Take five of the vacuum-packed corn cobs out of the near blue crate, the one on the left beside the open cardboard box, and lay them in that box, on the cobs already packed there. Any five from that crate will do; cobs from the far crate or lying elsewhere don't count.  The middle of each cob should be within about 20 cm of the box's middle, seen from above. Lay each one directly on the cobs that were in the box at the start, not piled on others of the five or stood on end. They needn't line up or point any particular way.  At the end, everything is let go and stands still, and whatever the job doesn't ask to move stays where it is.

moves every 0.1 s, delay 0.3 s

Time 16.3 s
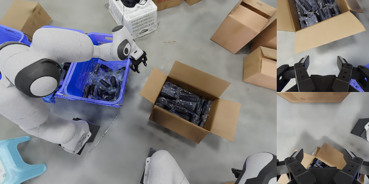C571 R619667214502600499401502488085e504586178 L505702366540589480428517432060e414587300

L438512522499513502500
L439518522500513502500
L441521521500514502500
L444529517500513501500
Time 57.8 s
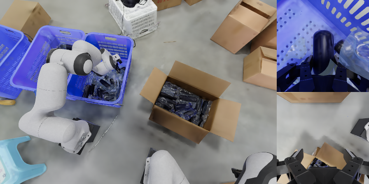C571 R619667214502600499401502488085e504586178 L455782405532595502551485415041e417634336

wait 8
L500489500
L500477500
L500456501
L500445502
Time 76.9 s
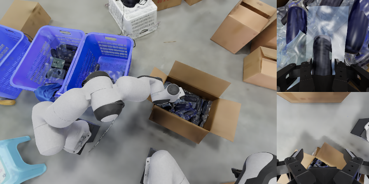C571 R619667214502600499401502488085e504586178 L566754320519598507535500406041e464626290

hold
hold
hold
L500503500
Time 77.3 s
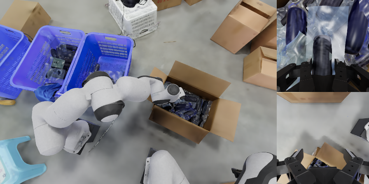C571 R619667214502600499401502488085e504586178 L567754320519598507535500406041e464626290

L500506500
L500507500
L501507501
L501506501
L501504501
L501504500
L501504500
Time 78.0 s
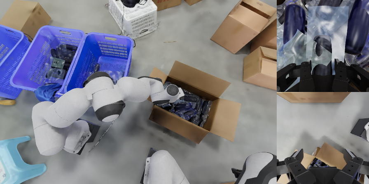C571 R619667214502600499401502488085e504586178 L567756320519598507535500406041e465628290

L501506500
L501507500
L501509500
L500500500
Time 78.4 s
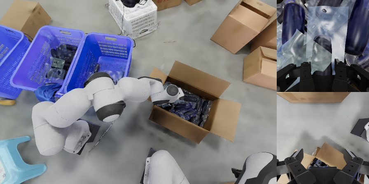C571 R619667214502600499401502488085e504586178 L567757320519598507536500407041e465629290

hold
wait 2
L500500500500500500514
L500500500500500500514
L500500500500500500514
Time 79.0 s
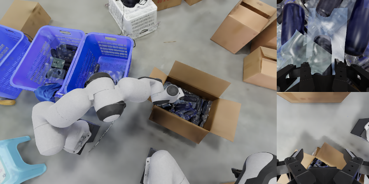C571 R619667214502600499401502488085e504586178 L567758320519598507535500407041e465629290

L500501500500500500508
hold
hold
hold
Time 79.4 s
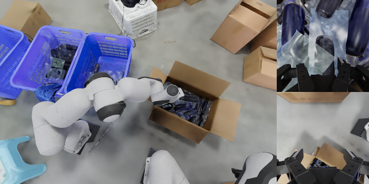C571 R619667214502600499401502488085e504586178 L567757320519598507535500406055e465629290

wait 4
L500488500
L500476499
L500455497
L499445495
L501435492499500501516
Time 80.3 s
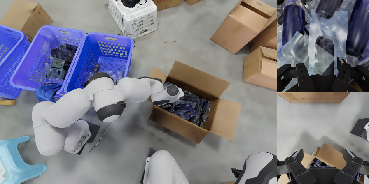C571 R619667214502600499401502488085e504586178 L567755320520598508535500407055e464627290

L502432489499500501516
L502441489500500501523
L501453492500500501514
L499474496500500500510
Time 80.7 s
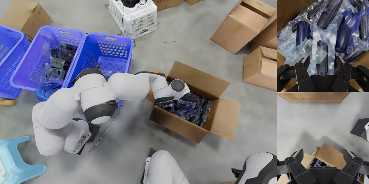C571 R619667214502600499401502488085e504586178 L569732318520598507536500407063e459614287

L499483499
L498493500
L498498499
L498501500
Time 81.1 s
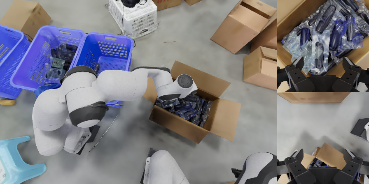C571 R619667214502600499401502488085e504586178 L570714316520598508535500406083e454605284

hold
hold
hold
hold
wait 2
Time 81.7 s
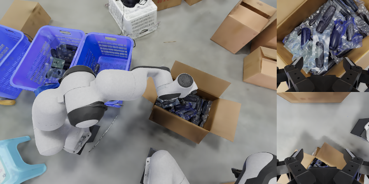C571 R619667214502600499401502488085e504586178 L570713316520598507535500406085e453604283

hold
hold
hold
hold
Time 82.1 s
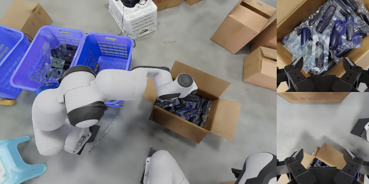C571 R619667214502600499401502488085e504586178 L570713316520598507535500406085e453604284

hold
hold
hold
hold
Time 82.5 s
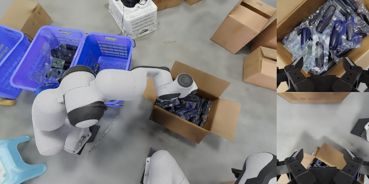C571 R619667214502600499401502488085e504586178 L570713316520598507535500406085e453604284

hold
hold
hold
hold
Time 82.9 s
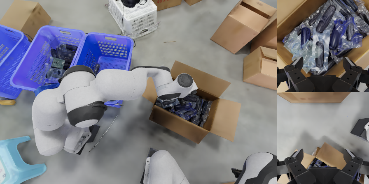C571 R619667214502600499401502488085e504586178 L570713316520598507535500406085e453604284

done
